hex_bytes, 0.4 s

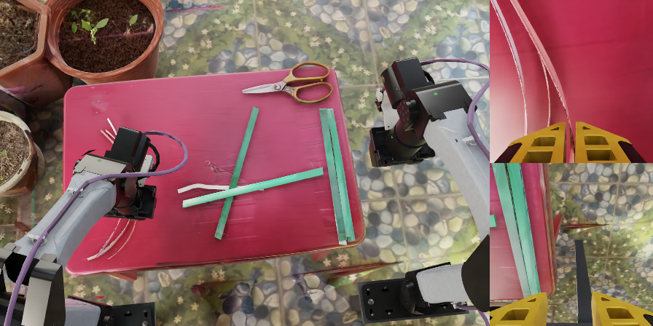R 274 881 285, 0 100 -1, 100 0 10, 26. L -219 976 205, 0 100 -1, 100 0 -10, 2. Camera 1013, 0 95 30, 100 0 0

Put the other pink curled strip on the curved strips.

800800800800800800B577F57FF805800800800FFF
